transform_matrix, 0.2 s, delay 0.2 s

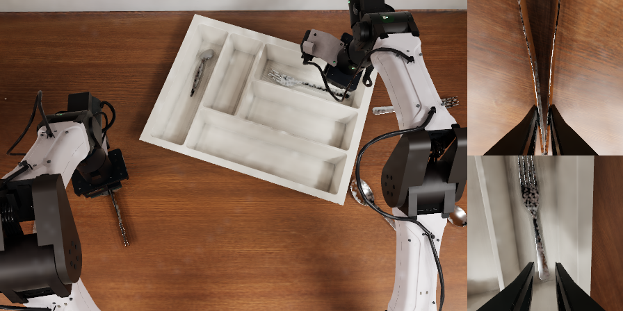R 543 -187 75, 24 15 -96, 90 -41 16, 24. L 315 281 14, -11 -3 -99, 34 -94 -1, 14. Camera 59 51 903, 34 -3 -94, -2 -100 2
right matrix: 0.369 0.899 0.235 0.543 0.900 -0.409 0.153 -0.187 0.234 0.155 -0.960 0.075; gripper: 0.024
left matrix: 0.935 0.338 -0.111 0.315 0.337 -0.941 -0.028 0.281 -0.114 -0.011 -0.993 0.014; gripper: 0.014

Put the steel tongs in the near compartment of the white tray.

right matrix: 0.822 0.521 0.229 0.538 0.527 -0.849 0.040 -0.234 0.215 0.088 -0.973 0.103; gripper: 0.030
left matrix: 0.904 0.418 -0.093 0.325 0.416 -0.908 -0.041 0.251 -0.102 -0.002 -0.995 0.097; gripper: 0.000
